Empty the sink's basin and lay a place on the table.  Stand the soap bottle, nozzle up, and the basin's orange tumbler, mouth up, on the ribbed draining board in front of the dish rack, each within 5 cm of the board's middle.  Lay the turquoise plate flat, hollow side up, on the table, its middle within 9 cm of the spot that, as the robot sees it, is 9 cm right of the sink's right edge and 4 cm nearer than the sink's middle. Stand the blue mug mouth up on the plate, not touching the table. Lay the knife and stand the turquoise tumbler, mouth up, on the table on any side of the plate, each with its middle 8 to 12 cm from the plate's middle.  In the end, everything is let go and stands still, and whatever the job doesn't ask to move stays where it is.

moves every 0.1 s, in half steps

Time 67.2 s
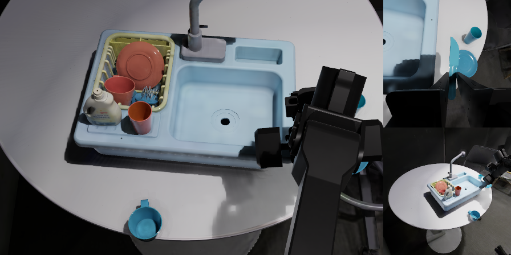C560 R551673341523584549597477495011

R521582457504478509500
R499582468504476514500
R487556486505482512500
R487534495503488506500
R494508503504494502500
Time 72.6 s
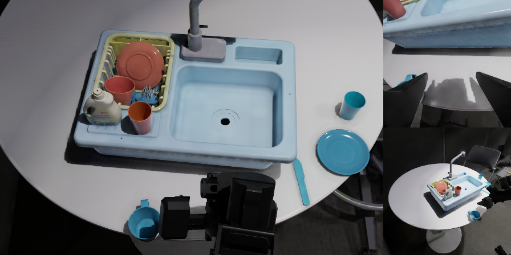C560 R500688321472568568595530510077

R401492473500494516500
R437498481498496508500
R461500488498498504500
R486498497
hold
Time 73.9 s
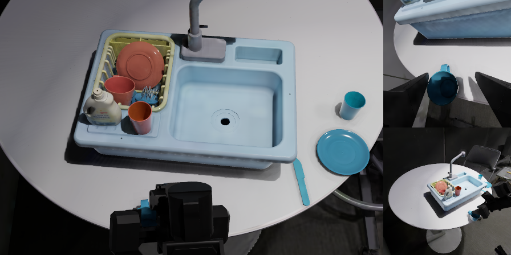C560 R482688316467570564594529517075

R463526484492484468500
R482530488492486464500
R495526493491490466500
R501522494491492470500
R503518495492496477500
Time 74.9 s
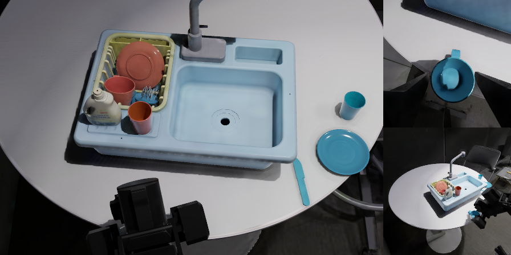C560 R478695313486583554596499528073

R499498502500500500492
R501502498497500501492
R500502500500500500492
R500502500500500500492
R498502499500500500492
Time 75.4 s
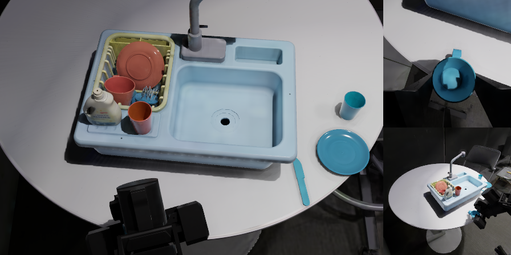C560 R478696313485583553596499528055

R500500500500500500492
R501500498500500500492
R500500500500500500495
R500500500500500500495
R502500501500500500506
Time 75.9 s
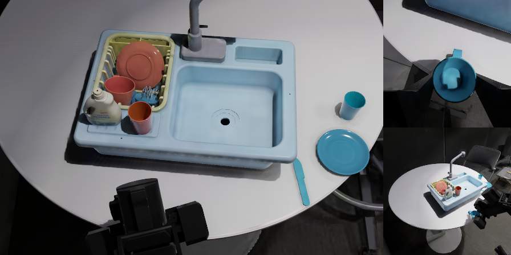C560 R478696313485583553596499528054

hold
hold
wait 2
R506492501
R514484503504502502500
R530474503505502503500
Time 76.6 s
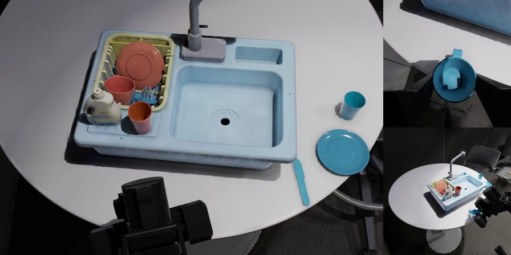C560 R480694313485583554596499527054

R541468504506504501500
R571458507509508500500
R599454511511512501500
R627452515513516501500
R637454516514520499500
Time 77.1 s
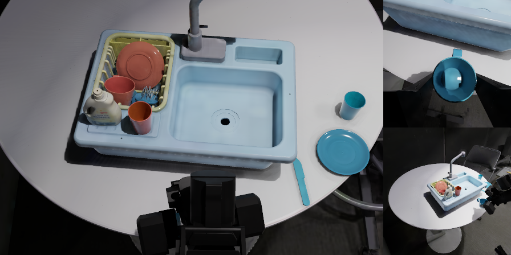C560 R503683316491577563599498517054

R639456517516520500500
R642456519518520501500
R644462524518518501500
R644470529514518499500
R637492546504514500500
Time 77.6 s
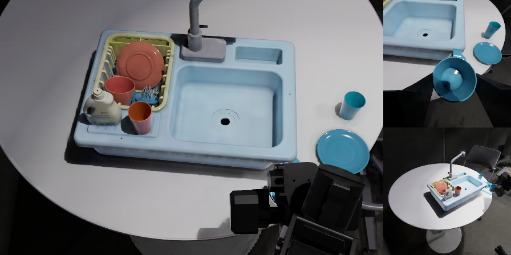C560 R539675323502569573600498500054

R631508561496508503500
R617530578485500506500
R599546589479494509500
R576546583483494506500
R559542571486494504500
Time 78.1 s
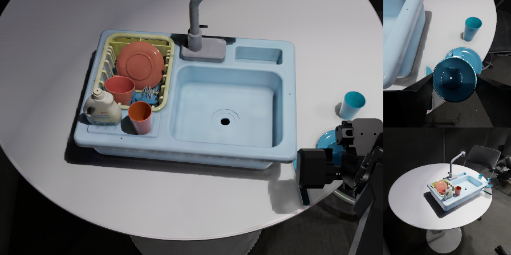C560 R565685341497577564600503500054

R540532547490498501500
R522522530494498499500
R508510514
R503502506
hold
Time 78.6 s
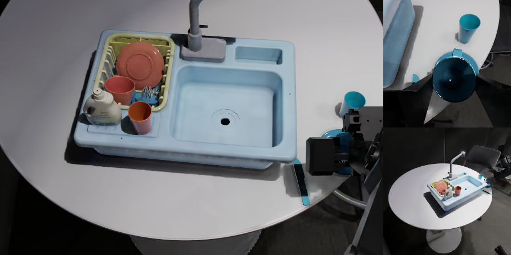C560 R569689347496580561600503501054

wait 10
R505506507498500499500
R508510514
R509516516495502497500
R507522516491506495500
R507516513493506496500
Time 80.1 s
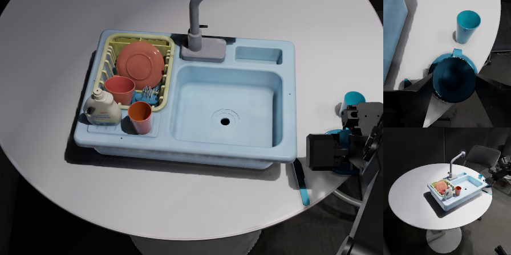C560 R570692350499582558600501500054

R503516511495506497500
R502512508496504500500
R502510505496502500500
R504504502
hold
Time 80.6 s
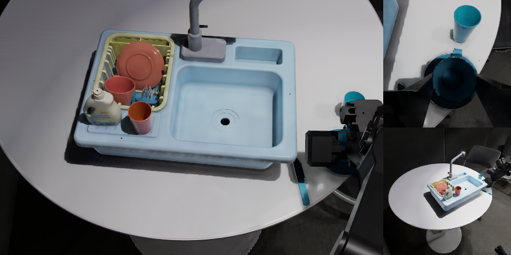C560 R571695352502584555600499497054

R498504499500500500519
R497502501500500500519
R498502499497502501511
hold
hold
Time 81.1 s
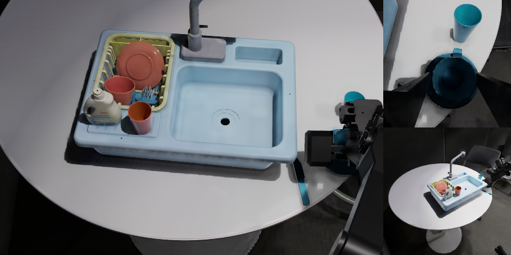C560 R571695351502584554600499497070

hold
hold
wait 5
R500496491497498501500
R501490482494498499500
R500474470491500500500
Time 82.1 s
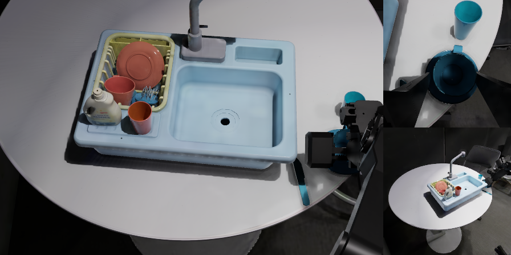C560 R571694349502586552600500497070

R499458465491500500500
R496432461498502499500
R493414462507500499500
R489418466509500500500
R488428473507498499500
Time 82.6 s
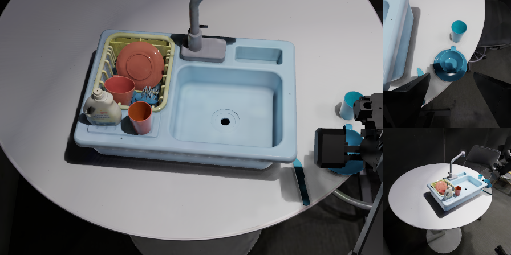C560 R570675341503585553600499496070

R493454480
R496472486
R499488493
R498496499
R499498502
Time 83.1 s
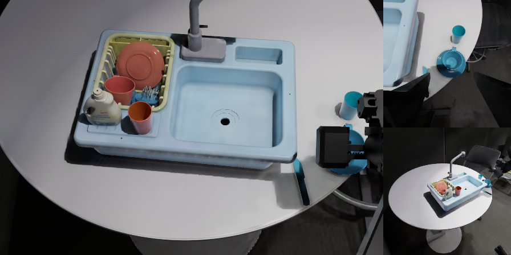C560 R569670339503584554600499496070

hold
hold
hold
hold
hold
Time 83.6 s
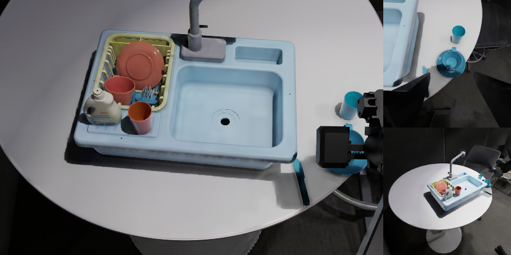C560 R569670339503584554600499497070

hold
hold
hold
hold
hold
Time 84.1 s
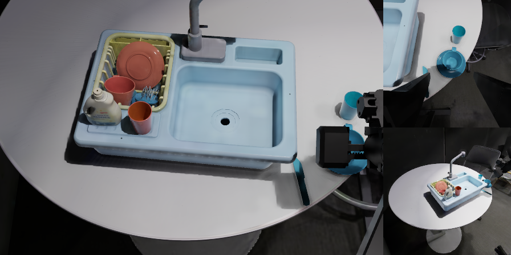C560 R569670339503584554600499497070

done
